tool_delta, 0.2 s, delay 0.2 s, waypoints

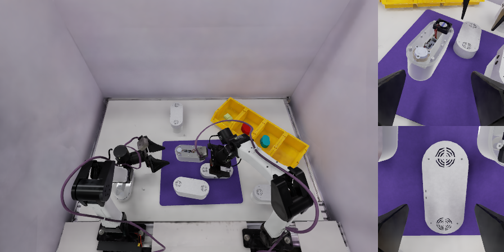R 123 904 363, -46 89 -2, 0 2 100, 86. L -124 869 408, 95 2 30, 30 -22 -93, 87. Camera 989, -1 84 55, 100 1 0

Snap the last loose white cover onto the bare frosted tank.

R490503513501504499501 L513483512500503504501
